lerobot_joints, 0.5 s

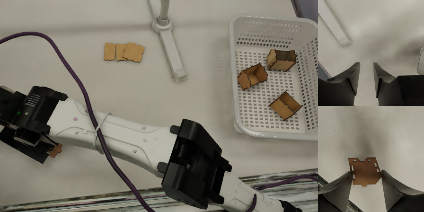R joints 69 143 132 -58 2 7, 190 199 59, 15 32 -93, 89 -46 -2, 51. L joints 22 75 65 -54 24 41, 284 368 171, 52 -23 -82, -42 -91 -1, 23. Camera 21 5 719, 37 -9 -93, -2 -100 9
{"right_j1.pos": 69.4, "right_j2.pos": 143.0, "right_j3.pos": 132.3, "right_j4.pos": -58.0, "right_j5.pos": 1.9, "right_j6.pos": 7.0, "right_grip.pos": 59, "left_j1.pos": 21.6, "left_j2.pos": 75.0, "left_j3.pos": 65.3, "left_j4.pos": -54.3, "left_j5.pos": 23.9, "left_j6.pos": 40.8, "left_grip.pos": 27}

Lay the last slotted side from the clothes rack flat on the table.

{"right_j1.pos": 69.4, "right_j2.pos": 144.6, "right_j3.pos": 129.5, "right_j4.pos": -56.5, "right_j5.pos": 2.5, "right_j6.pos": 7.0, "right_grip.pos": 46, "left_j1.pos": 21.6, "left_j2.pos": 75.0, "left_j3.pos": 65.4, "left_j4.pos": -55.0, "left_j5.pos": 23.9, "left_j6.pos": 40.8, "left_grip.pos": 26}
